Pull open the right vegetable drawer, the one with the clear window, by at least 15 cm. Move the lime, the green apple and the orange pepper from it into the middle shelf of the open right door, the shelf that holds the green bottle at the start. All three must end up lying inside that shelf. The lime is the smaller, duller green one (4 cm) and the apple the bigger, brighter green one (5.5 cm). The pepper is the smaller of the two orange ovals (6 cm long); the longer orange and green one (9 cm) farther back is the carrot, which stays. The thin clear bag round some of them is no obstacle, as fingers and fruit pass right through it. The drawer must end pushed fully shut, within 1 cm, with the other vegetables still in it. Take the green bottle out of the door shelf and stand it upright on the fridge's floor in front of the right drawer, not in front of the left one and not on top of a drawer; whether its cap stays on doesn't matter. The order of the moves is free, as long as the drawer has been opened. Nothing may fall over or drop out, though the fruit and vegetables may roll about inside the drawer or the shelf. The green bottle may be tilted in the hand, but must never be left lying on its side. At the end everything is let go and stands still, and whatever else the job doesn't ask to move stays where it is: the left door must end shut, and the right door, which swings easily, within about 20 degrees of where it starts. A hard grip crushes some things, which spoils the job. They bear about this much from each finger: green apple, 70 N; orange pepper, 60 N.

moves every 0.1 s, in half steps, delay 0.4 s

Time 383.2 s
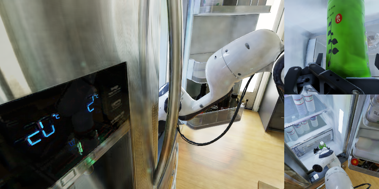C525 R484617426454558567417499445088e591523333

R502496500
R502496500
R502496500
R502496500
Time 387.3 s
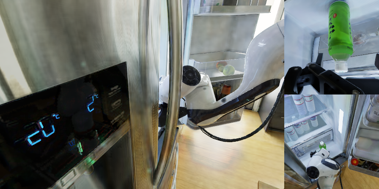C525 R497595407460569560416499445088e608507312

hold
hold
hold
hold
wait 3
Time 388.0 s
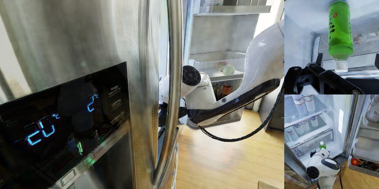C525 R497595407460569560416499445088e608507312

done
